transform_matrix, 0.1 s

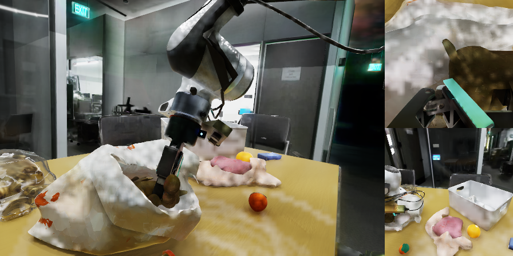R 415 212 69, -3 41 -91, -62 70 34, 52. Camera 84 473 267, 69 -71 -13, -71 -70 7
matrix: -0.780 -0.624 -0.034 0.415 -0.581 0.703 0.410 0.212 -0.232 0.340 -0.911 0.069; gripper: 0.052

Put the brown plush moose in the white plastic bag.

matrix: -0.832 -0.526 0.178 0.431 -0.442 0.821 0.361 0.223 -0.336 0.221 -0.916 0.054; gripper: 0.013
